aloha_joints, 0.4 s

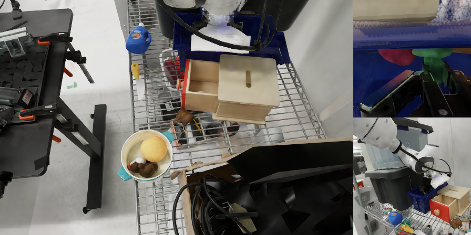R joints 1 67 1 -57 27 132 -95, 813 88 77, 16 35 -92, -98 19 -10, 21. Camera 658 -428 584, 3 45 -89, 100 -6 0
[0.020, 1.173, 0.011, -0.997, 0.465, 2.299, -1.665, 0.24]

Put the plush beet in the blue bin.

[-0.001, 1.210, 0.045, -0.942, 0.475, 2.304, -1.707, 0.00]
